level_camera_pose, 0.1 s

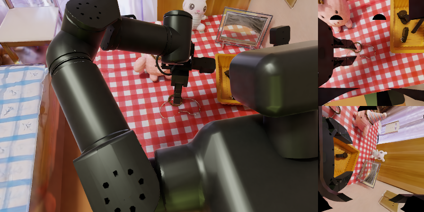R 336 656 646, -26 56 78, 95 -2 32, 108. L 72 751 509, -1 100 -1, -10 -1 -100, 26. Camera 807, 0 84 54, 100 -1 0
R584664411474556578595498532108 L518688377499600499490499400026

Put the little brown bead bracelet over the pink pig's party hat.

L518690378499600499497499400026
